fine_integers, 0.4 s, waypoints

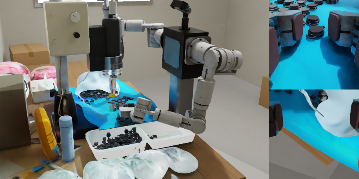R 341 -423 291, 1 3 -100, 67 -74 -1, 101. L 340 -117 19, -19 -95 -23, -98 20 -4, 46. Camera 945 1676 831, -32 -88 -34, -94 34 0
34071,-42267,29111,-29138,-11152,-259,10100,33951,-11749,1936,11931,-15099,9830,4603

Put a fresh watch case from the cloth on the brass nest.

34087,-42237,29111,-29126,-11169,-268,10100,33825,-12171,2040,11952,-15117,9811,4658
